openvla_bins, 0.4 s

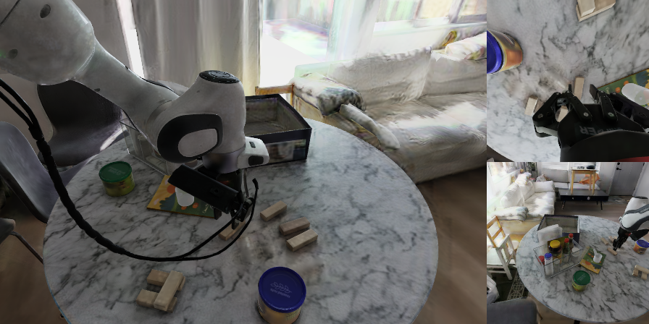R -39 134 704, 0 81 59, -82 -34 47, 49. Camera 569, 0 -82 -57

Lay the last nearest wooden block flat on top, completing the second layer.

133 125 136 128 132 130 138
